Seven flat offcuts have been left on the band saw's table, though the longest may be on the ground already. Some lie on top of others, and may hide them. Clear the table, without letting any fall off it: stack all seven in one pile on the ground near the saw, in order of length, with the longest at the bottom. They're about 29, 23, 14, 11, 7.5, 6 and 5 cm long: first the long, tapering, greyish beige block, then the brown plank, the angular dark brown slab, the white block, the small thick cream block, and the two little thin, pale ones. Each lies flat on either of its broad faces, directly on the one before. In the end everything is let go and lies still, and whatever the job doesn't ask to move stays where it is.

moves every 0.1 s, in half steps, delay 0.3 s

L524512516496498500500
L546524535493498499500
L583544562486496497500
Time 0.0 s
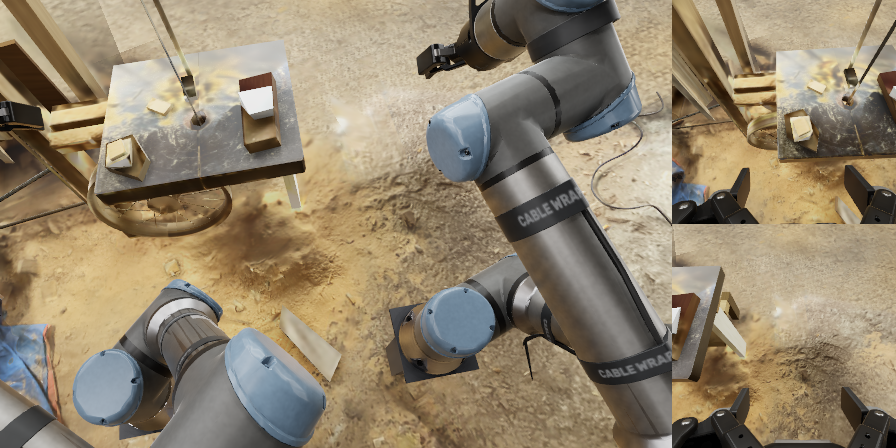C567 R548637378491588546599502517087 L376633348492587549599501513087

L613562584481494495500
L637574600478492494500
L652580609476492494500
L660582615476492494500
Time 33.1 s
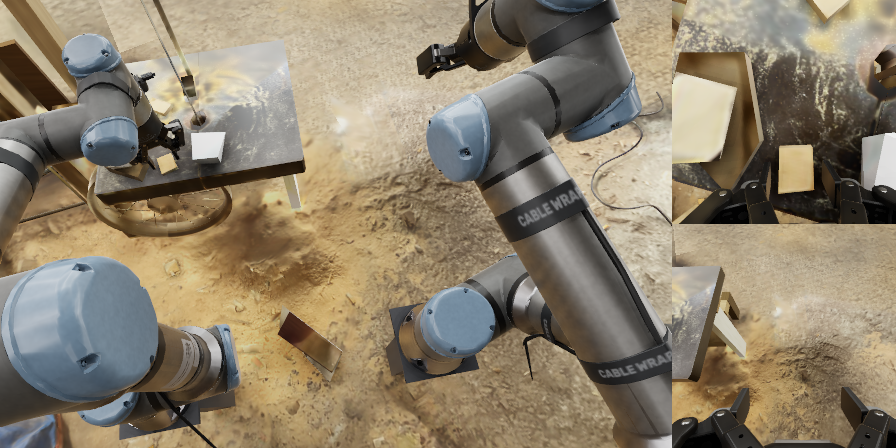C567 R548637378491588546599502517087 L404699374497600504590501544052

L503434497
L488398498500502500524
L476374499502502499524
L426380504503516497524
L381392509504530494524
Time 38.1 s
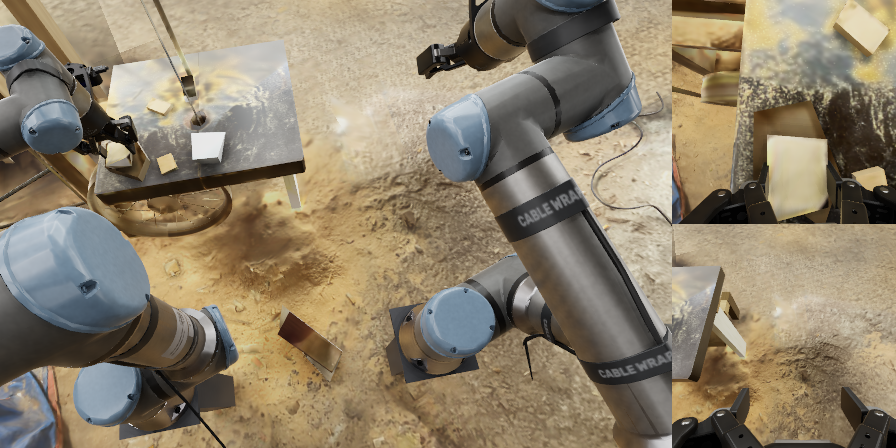C567 R548637378491588546599502517087 L380696377503600505597496525053

L649450522501512497490
L686474523501516497490
L707490523501518497490
L718500523501518497490
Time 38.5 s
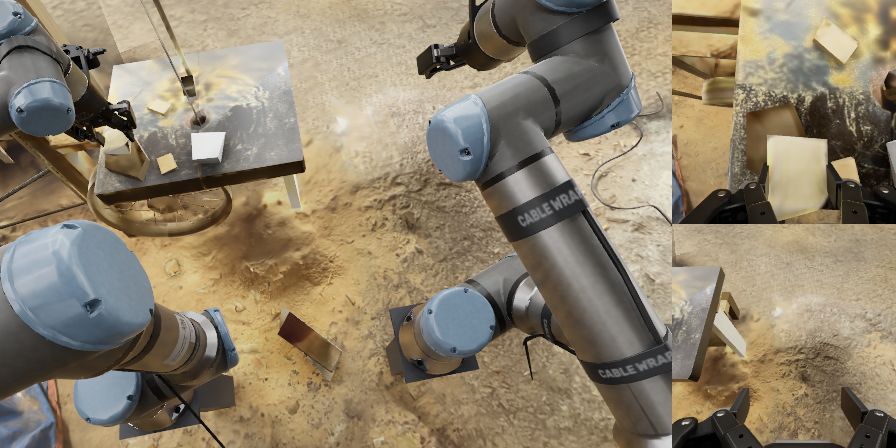C567 R548637378491588546599502517087 L386686379503600506597496523053

L724506522501518497490
L726508521501518497490
L726508521501520497490
L706508519501518497490
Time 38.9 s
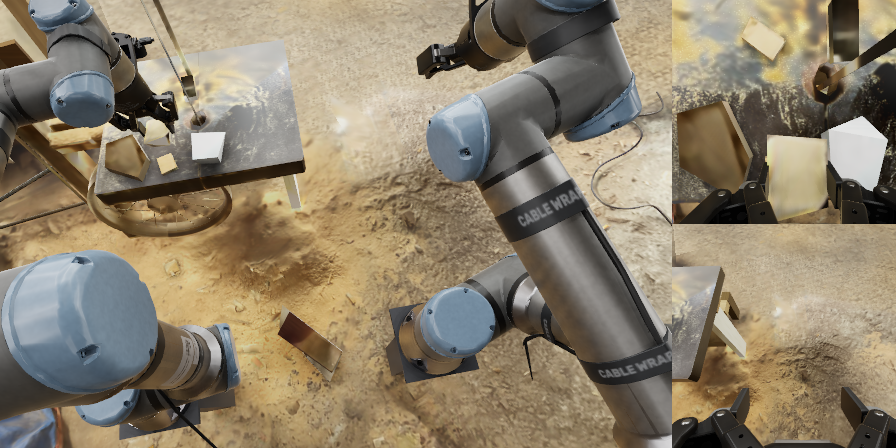C567 R548637378491588546599502517087 L409684382505600506598494516053

L686506518501516497490
L632504512502510499490
L585504509502506499490
L547502505
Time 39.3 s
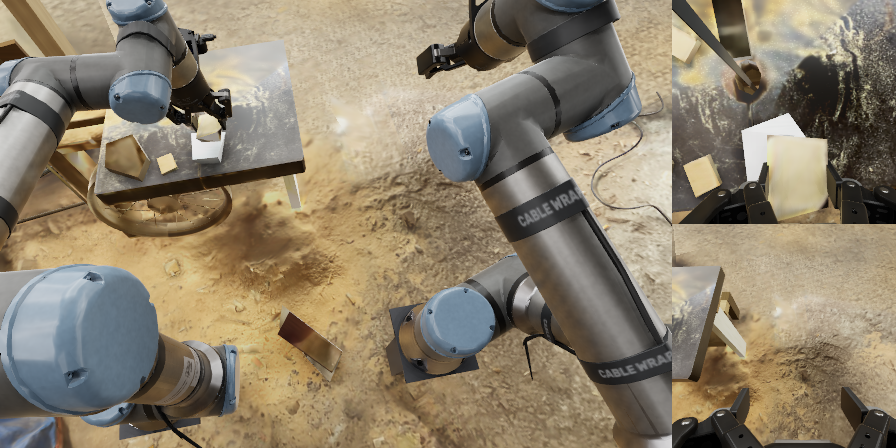C567 R548637378491588546599502517087 L436685385506600506599493509053

L522502502
L511500500
L504500500
hold
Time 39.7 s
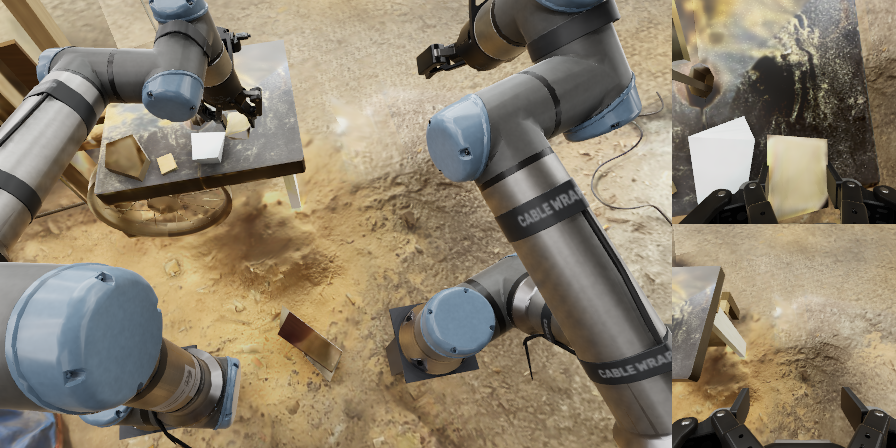C567 R548637378491588546599502517087 L448685386507600506600493505053

hold
hold
hold
L514518503
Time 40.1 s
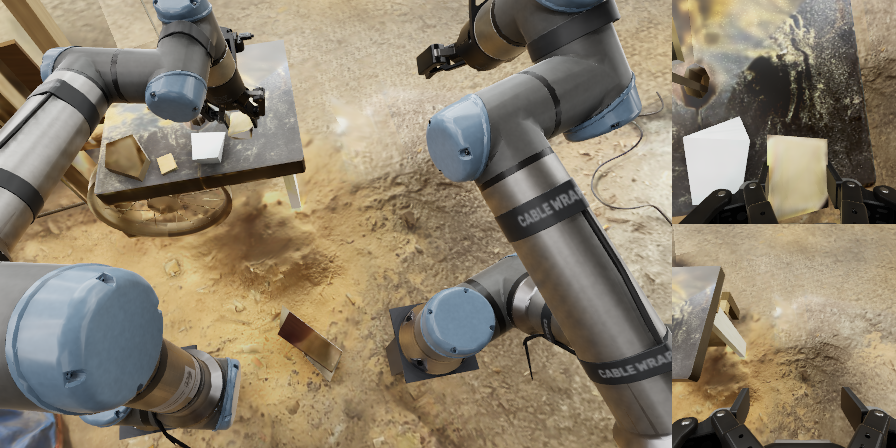C567 R548637378491588546599502517087 L449685386507600506600493505053

L531534507
L539550506
L540562503
L530562499
L520558496
L511548496
L507540495
